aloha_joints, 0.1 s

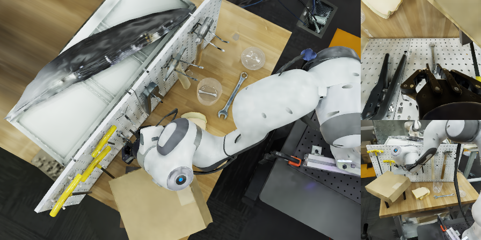R joints 8 40 27 -100 -80 142 97, 668 340 200, 59 -11 -80, 18 98 -1, 29. Camera 461 383 1410, 7 -14 -99, -88 -48 0
[0.132, 0.692, 0.472, -1.752, -1.390, 2.475, 1.701, 0.33]

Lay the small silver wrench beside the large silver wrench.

[0.148, 0.762, 0.460, -1.676, -1.409, 2.485, 1.696, 0.33]
